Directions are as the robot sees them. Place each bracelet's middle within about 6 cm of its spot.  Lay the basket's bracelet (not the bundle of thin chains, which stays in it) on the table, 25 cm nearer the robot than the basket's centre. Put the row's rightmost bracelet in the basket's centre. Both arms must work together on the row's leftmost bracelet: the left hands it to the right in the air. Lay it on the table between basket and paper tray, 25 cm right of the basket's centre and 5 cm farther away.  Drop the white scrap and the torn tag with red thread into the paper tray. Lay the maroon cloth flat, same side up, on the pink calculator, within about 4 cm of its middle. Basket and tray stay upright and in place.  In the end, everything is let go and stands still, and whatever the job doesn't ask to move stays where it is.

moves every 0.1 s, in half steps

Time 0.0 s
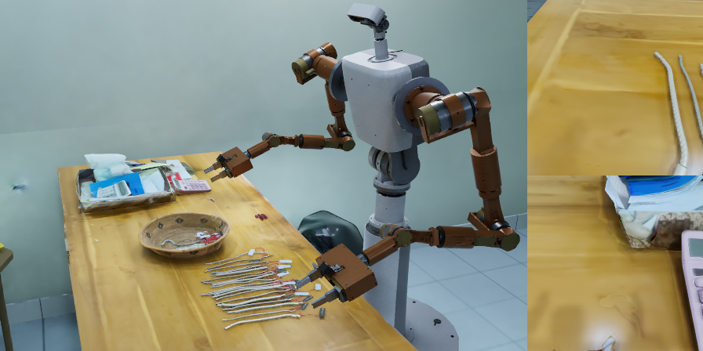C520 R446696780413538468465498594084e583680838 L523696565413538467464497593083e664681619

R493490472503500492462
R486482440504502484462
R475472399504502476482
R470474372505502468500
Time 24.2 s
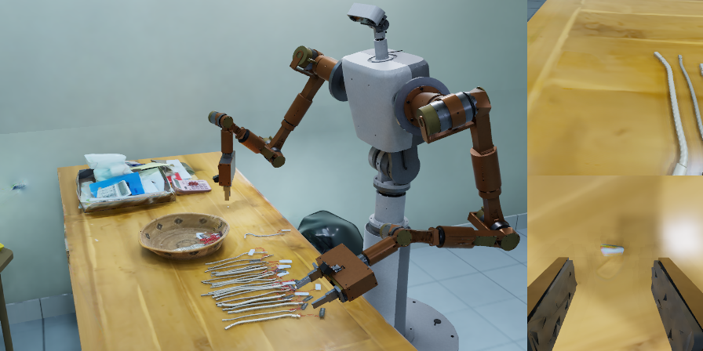C520 R465711761499600500506500600032e511688812 L523696565414538467463497593083e664681619

hold
hold
hold
hold
R501522498500490500500
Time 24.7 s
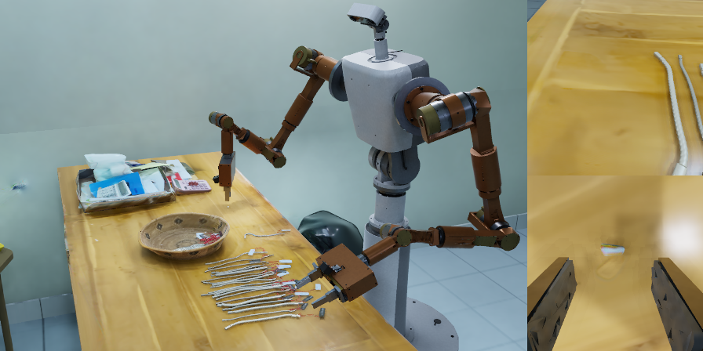C520 R465712760499600500505500600032e512688811 L523696565414538467463497593083e664681619

R503544499500478500500
R504542501500486500500
R501532503
R500522500
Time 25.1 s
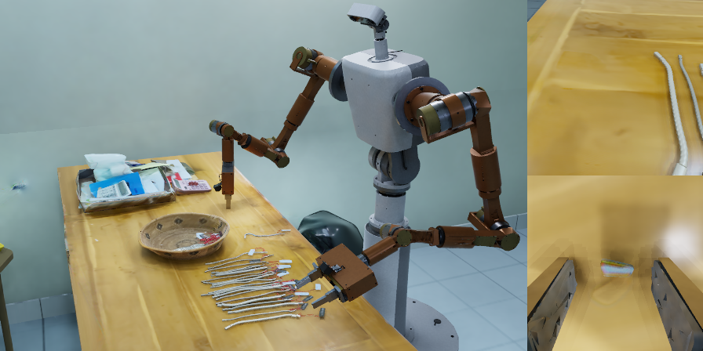C520 R466720760499600500496500600032e515689814 L523696565414538467463497593083e664681619

R500516500
R500508500500500500468
R500502500500500500468
R501500503500500500487
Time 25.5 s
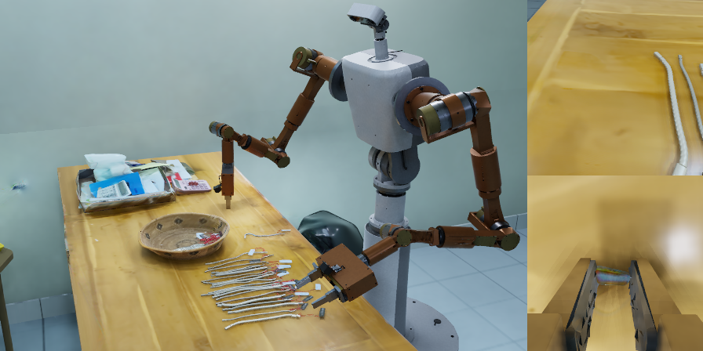C520 R466720760499600500496500600013e515689815 L523696565414538467463497593083e664681619

R501496503500500500488
R502496501500498500488
R500498500500500500488
R500488500
R500476500
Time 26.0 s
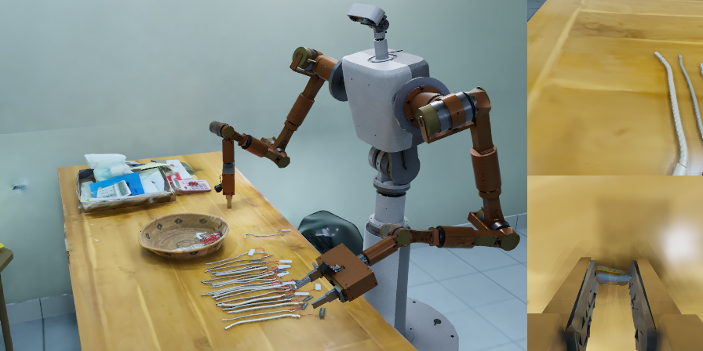C520 R467720760500600500496500600013e515689815 L523696565414538467463497593083e664681619

R500458500
R500444500
R498444499
R498448499
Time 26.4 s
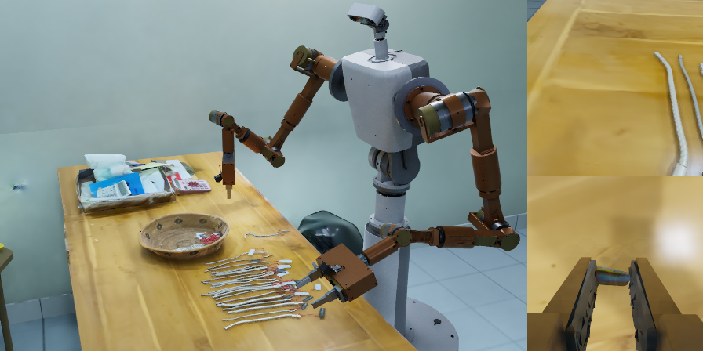C520 R467709760500600501496499600013e510687812 L523696565414538467463497593083e664681619

R498470499
R498492499
hold
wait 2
R473496511500496500490
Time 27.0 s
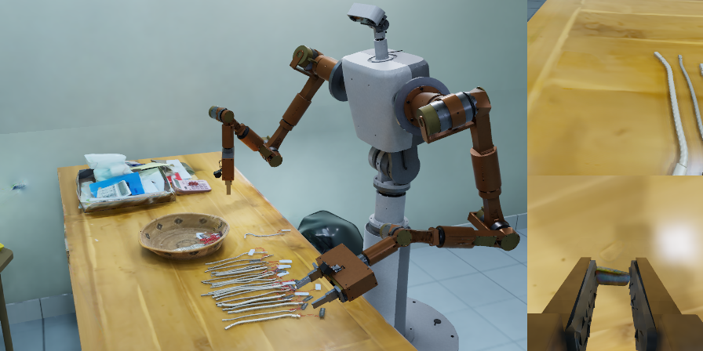C520 R466706761500600500495500600013e507686811 L523696565414538467463497593083e664681619

R447492523499494502490
R412484538500492506490
R391480548500490506490
R378476554500490506490
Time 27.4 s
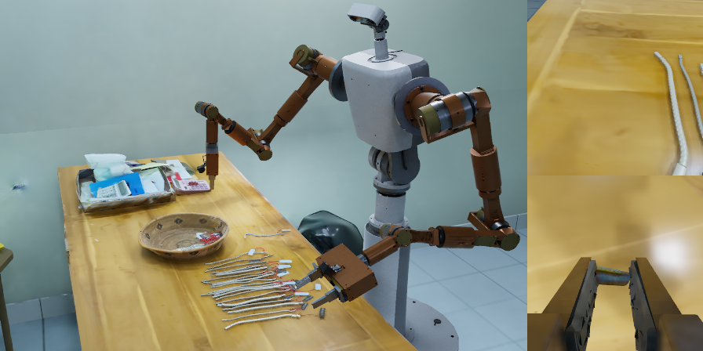C520 R450704768497600500490500599013e498682816 L523696565414538467463497593083e664681619

R378476554498490506490
R378476554498490506490
R378476554499490508490
R377482553499490508490
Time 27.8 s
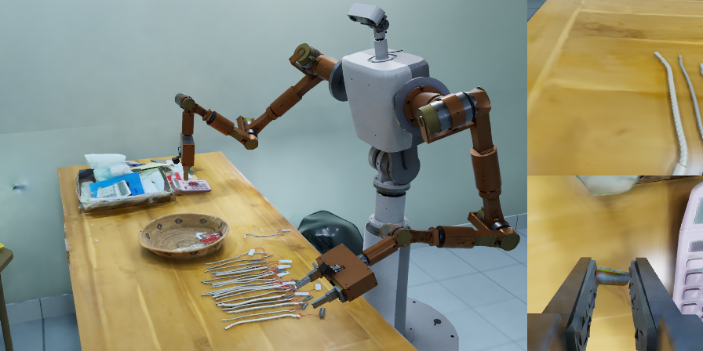C520 R424699779492600499481500598013e485672824 L523696565414538467463497593083e664681619

R378488556500490506490
R380504555500490506490
R384516552498490506490
R414524539499492504490
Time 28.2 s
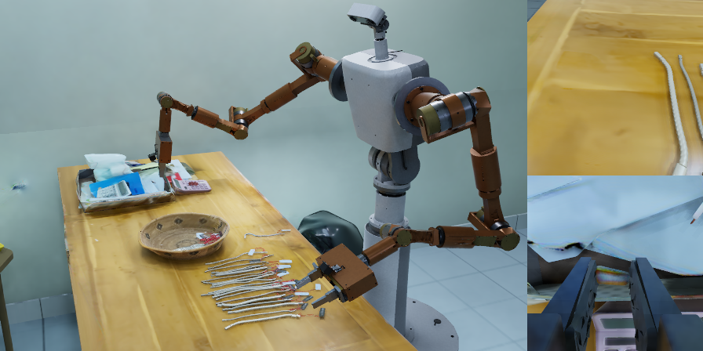C520 R399700790488599497473500596013e475663828 L523696565414538467463497593083e664681619

R439528527499496504490
R471520515499498502520
R493506502500500500520
R501500498500500500510
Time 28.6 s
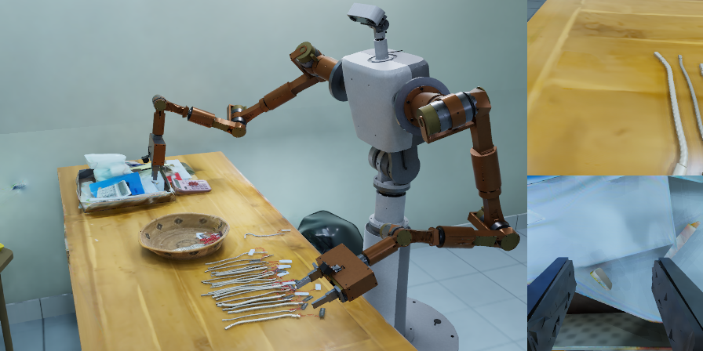C520 R391704794487599496471500596033e473661829 L523696565414538467463497593083e664681619

hold
hold
hold
hold
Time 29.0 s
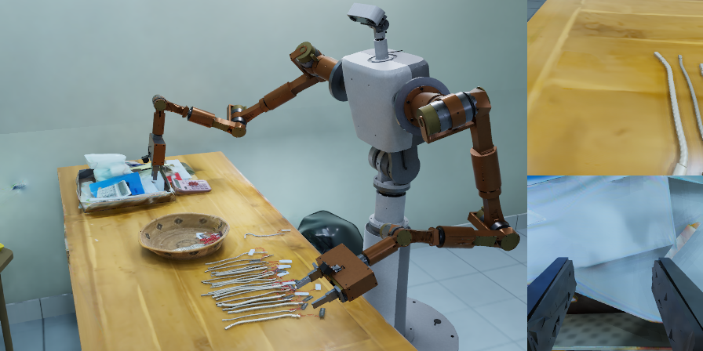C520 R391703794487599496471500596033e473661829 L523696565414538467463497593083e664682620

hold
R503476499498496506500 L489504524505498493460
R507452498494492511500 L477508547507496486460
R532446465489486519513 L458508581514494479460e427528525
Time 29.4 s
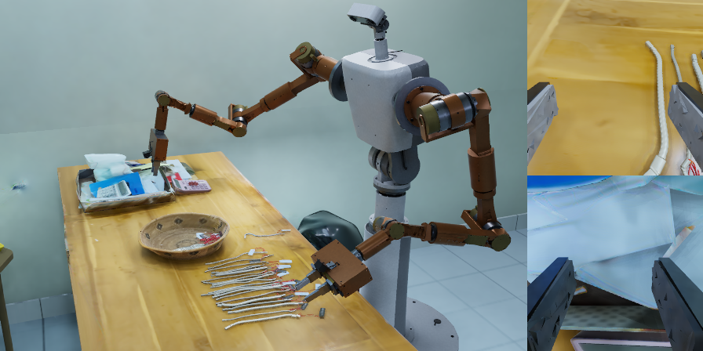C520 R392698792483598493468501595033e474661830 L521697569416544467462497592048e660683623

R555450430487482525513 L450510603518490473470e399534525
R567462414487480525500 L445506612517490470484
R572470407486480527500 L442506615517490470494
R573472405484480526500 L438502618519490471500e352526498
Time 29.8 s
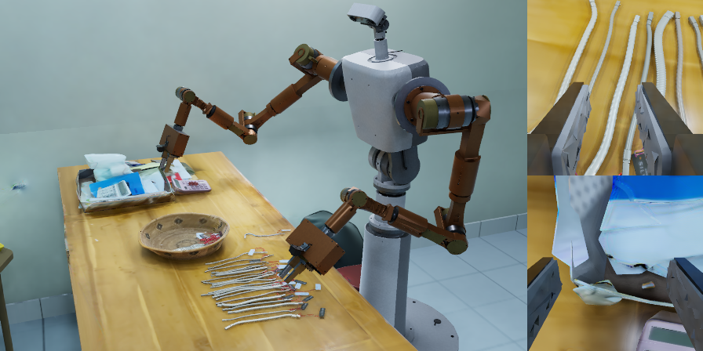C520 R404689776465592481455502589046e485669832 L511700592431565469454494588019e636690631

R573472405485480524500 L440502614519492471500e345518476
R573470405484480526500 L440502612517492470500
R572470407484480526500 L440502614518492468500
R568472412487482525500 L441502617520492469500e336478483
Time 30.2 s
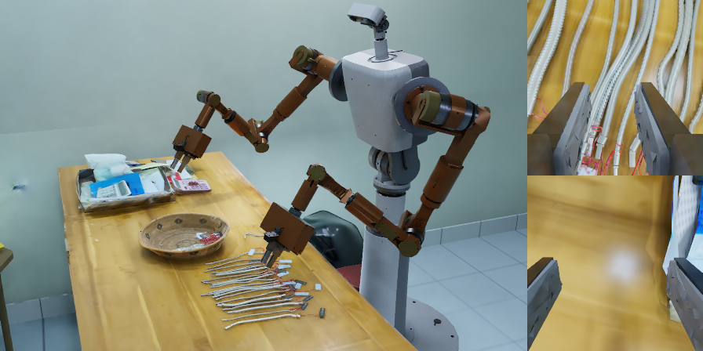C520 R420681754451579463441501580046e497678830 L498703620454586477445493583018e599690629

R565474415487482523500 L440500614517490470500e343466482
R548482439490486516500 L442502609515490469500
R534488459494492511500 L440504612517492470500
R516494480496496505500 L442508613519492471500e368434495
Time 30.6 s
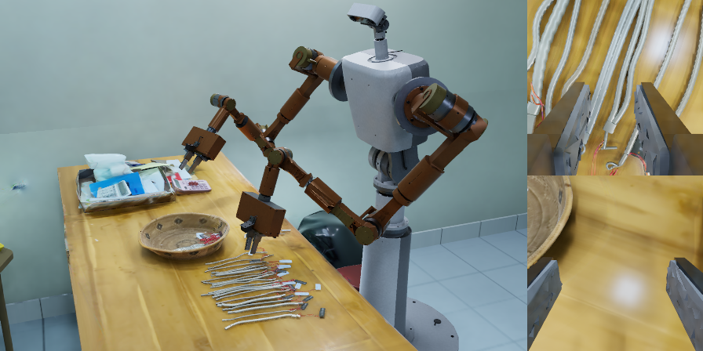C520 R429677743447571454434499575046e503682828 L488705641474595485439496579018e573682628

R504498495 L445510610517492470500e375426493
L454508586513494475500
L464506566511494481500
L481514536506496489500e460470488
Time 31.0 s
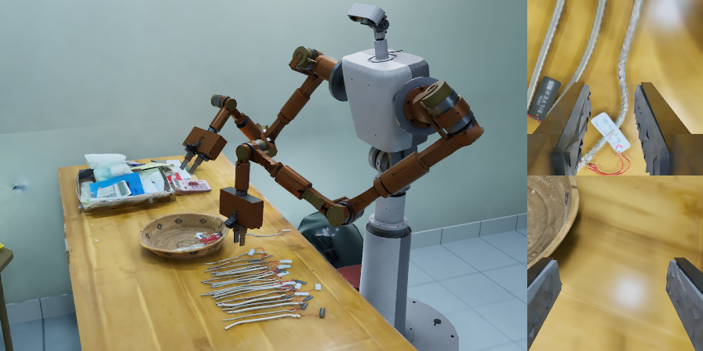C520 R430677742447571453433500575046e504682828 L479708661494600496434500575018e552669628

L493520508
L499522497
L500518500e494500470
L500508500e491498471
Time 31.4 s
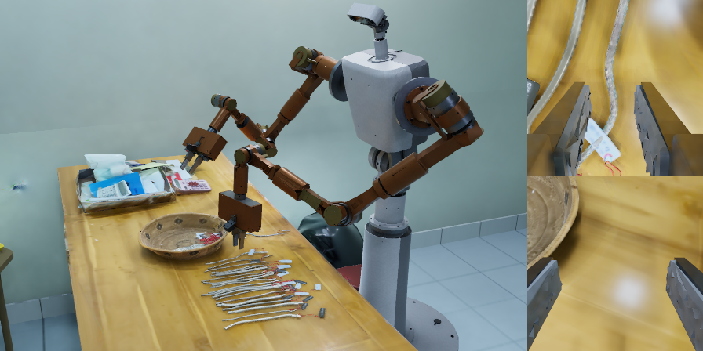C520 R430677742447571453433500575046e504682828 L479712662496600496434500575018e550668625

L499502496
hold
hold
hold
L496522499
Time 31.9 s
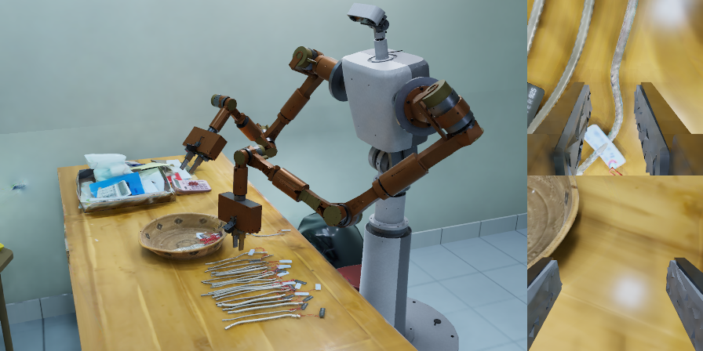C520 R430677742447571453433500575046e504682828 L479712661496600495433501575018e550668623

L491544497
L494540498
L500530500e493496468
L500522500e487492459
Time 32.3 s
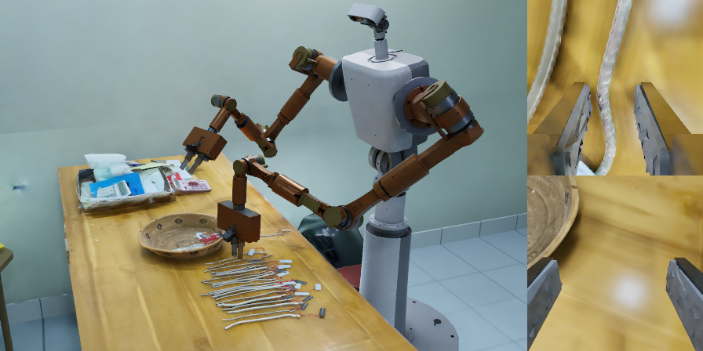C520 R430677742447571453433500575046e504682828 L478720662496600496434500575018e550668621

L500518494
L500500500
L500500500
L498496499
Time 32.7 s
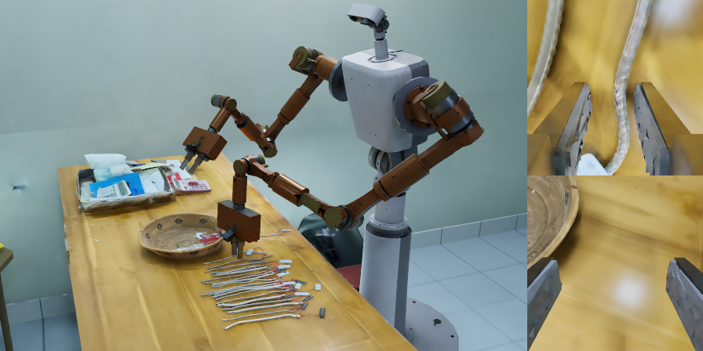C520 R430677742447571453433500575046e504682828 L478720662495600496434500575018e550668621

L498494499
hold
hold
hold
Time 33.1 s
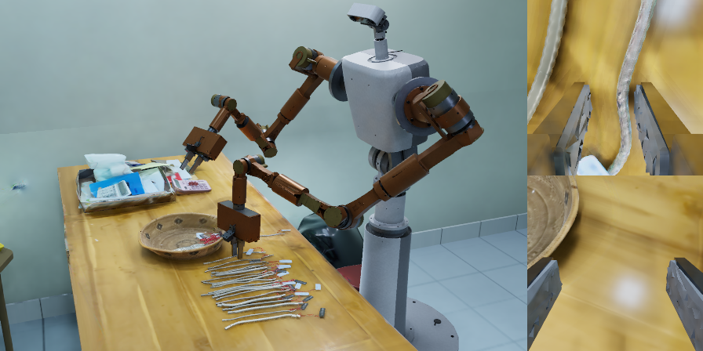C520 R430677742447571453433500575046e504682828 L478720662495600495434500575018e550668621

L500500500500500500482
L500500500500500500482
hold
hold
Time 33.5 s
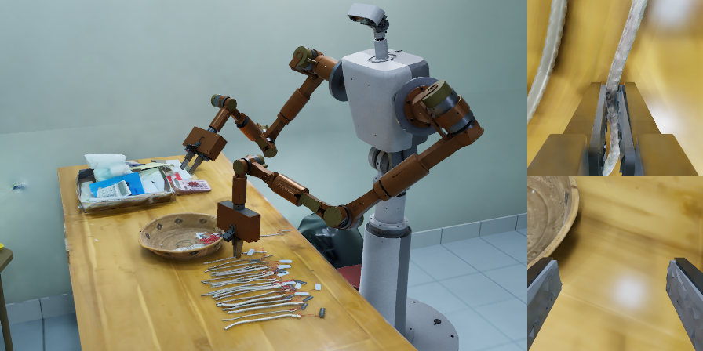C520 R430677742447571453433500575046e504682828 L478720662495600495434500575003e550668621

hold
L500488500
L500476500
L500460500e477482475
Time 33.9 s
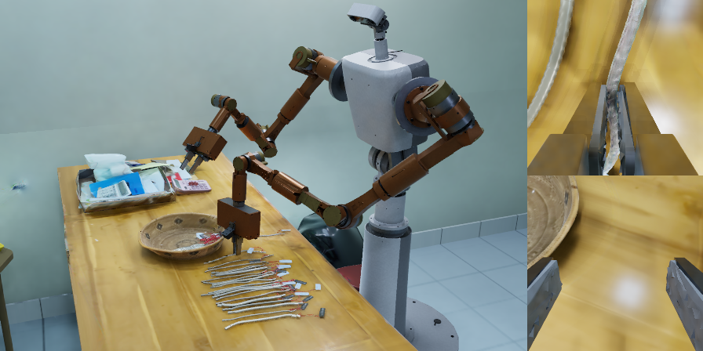C520 R430677742447571453433500575046e504682828 L478716662495600496434500575003e549667621

L500446500e470476470
L498444495
L498448499
L498470499
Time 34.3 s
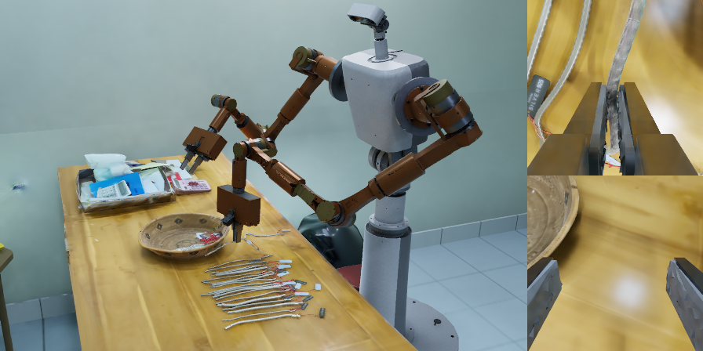C520 R430677742447571453433500575046e504682828 L478707662495600495434500575003e544663618

L498490499e490490486
Le493494485
hold
hold
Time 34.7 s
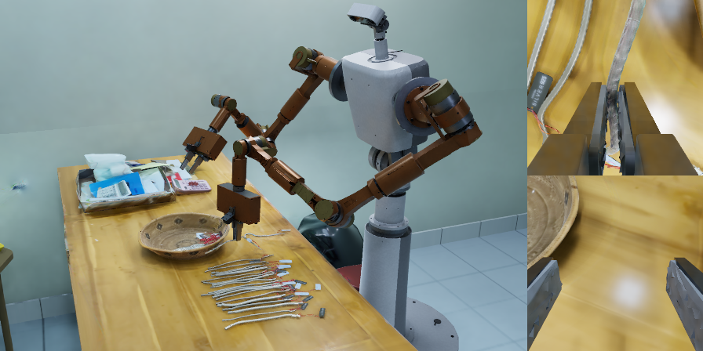C520 R430677742447571453433500575046e504682828 L478705662496600496434500575003e543662616

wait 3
L500474500498508506497
L500446500496518511497
L493412502494528517497
L487386506492536523497e458454468
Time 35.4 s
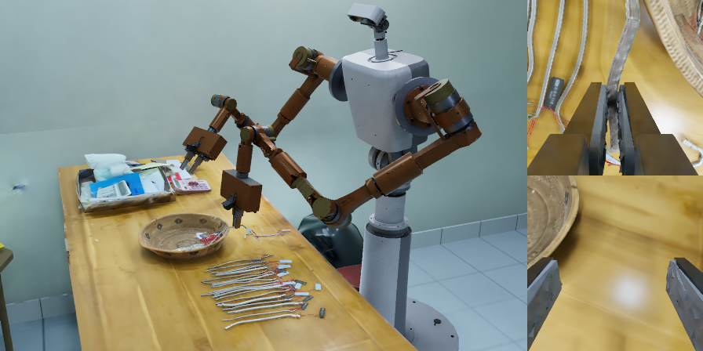C520 R430677742447571453433500575046e504682828 L477695662488599494444498583003e541660615

L455398531489540526497e445432480
L425420549488540528497
L407458569491538526497
L400490577489540526497
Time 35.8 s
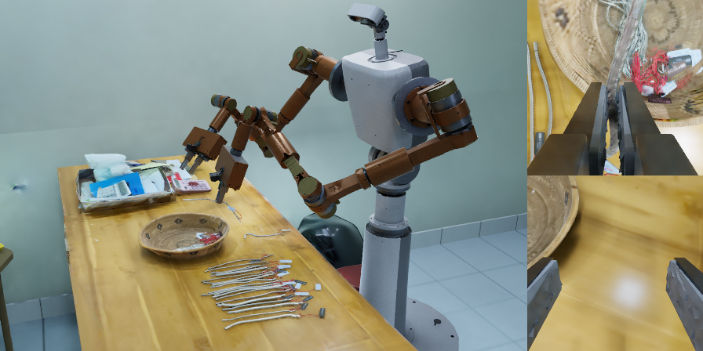C520 R430677742447571453433500575046e504682828 L464678672466594494471496596003e531647614

L402526571490536522497e476456525
L407552564493530519497e485468524
L431584537496516511497
L454610515
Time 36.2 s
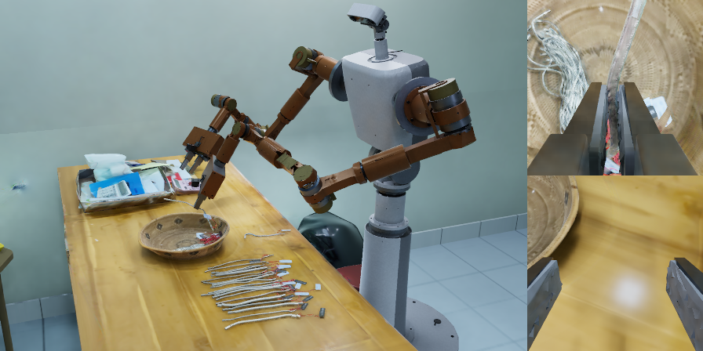C520 R430677742447571453433500575046e504682828 L444688685452588498492499600003e528642620

L467606503
L472586501
L473568499e500492523
L471558498e497484526
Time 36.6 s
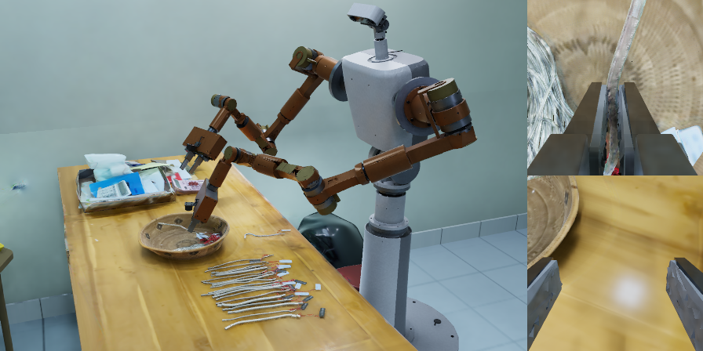C520 R430677742447571453433500575046e504682828 L438710685454588497492499600003e531644627

L467544497
L470538500
L484522503500500500516
L497506501500500500516
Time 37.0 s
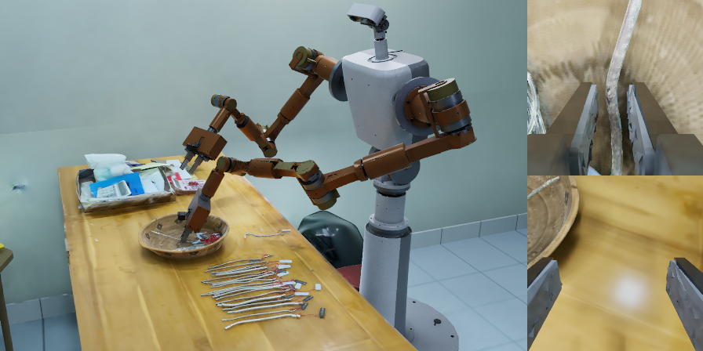C520 R430677742447571453433500575046e504682828 L433716684453588497492499600012e531642632

L500500500500500500507e492488493
Le491488495
L497498497
hold
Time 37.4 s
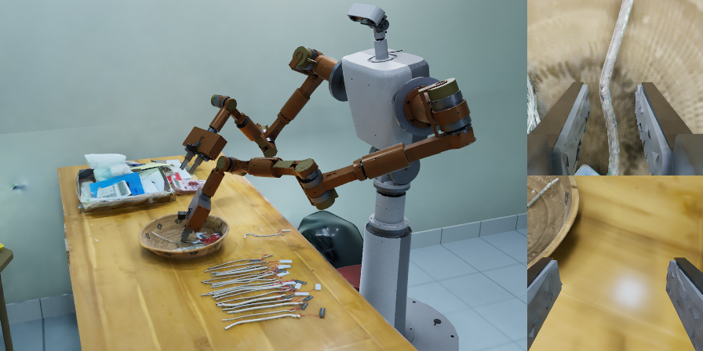C520 R430677742447571453433500575046e504682828 L433716684453588497492499600019e530641632

hold
hold
hold
hold
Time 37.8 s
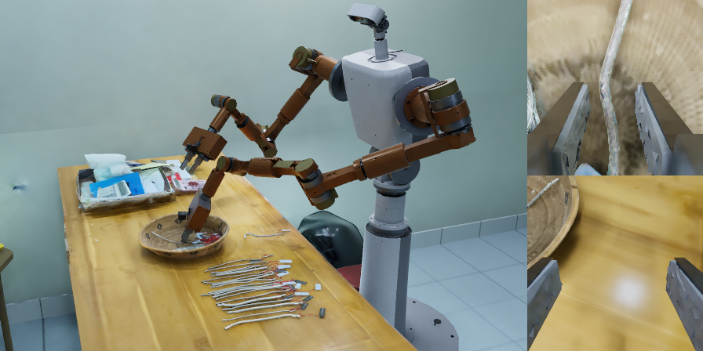C520 R430677742447571453433500575046e504682828 L433716684454588497492500600019e530641632

L507480486501496498500
L513462469501492496500
L520442439502488494500
L527426420503484492500
